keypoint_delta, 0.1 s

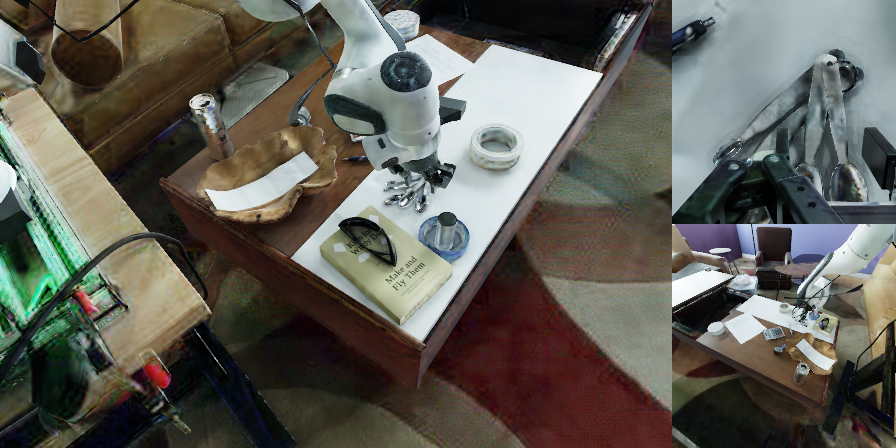R 107 692 632, 14 96 26, 89 0 -46, 51. Camera 716, -8 79 61, 99 10 0

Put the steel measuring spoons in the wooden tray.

R503504502495500499503500495
